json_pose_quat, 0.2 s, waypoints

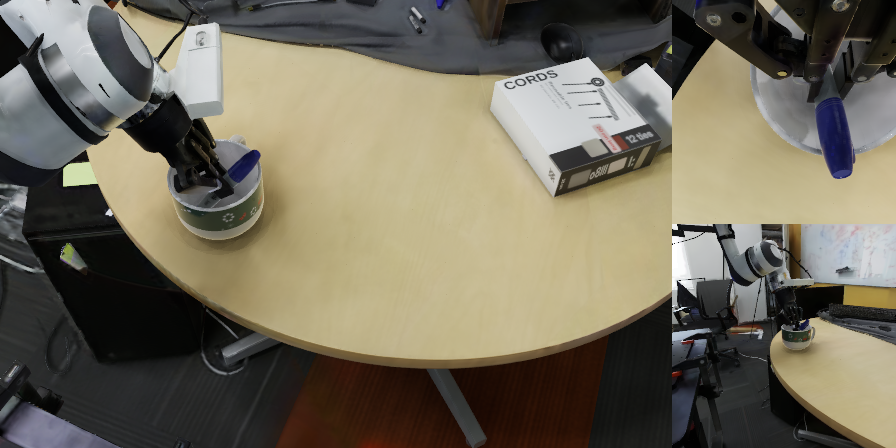R 538 21 74, 19 -39 -90, 87 49 -3, 16. Camera 31 -356 814, 55 24 -80, 40 -92 0
{"arm": {"position": [0.538, 0.021, 0.074], "rotation": [0.186, 0.487, 0.844, -0.124], "gripper": 0.016}}

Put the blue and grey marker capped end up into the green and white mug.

{"arm": {"position": [0.543, 0.024, 0.069], "rotation": [0.183, 0.490, 0.845, -0.112], "gripper": 0.004}}
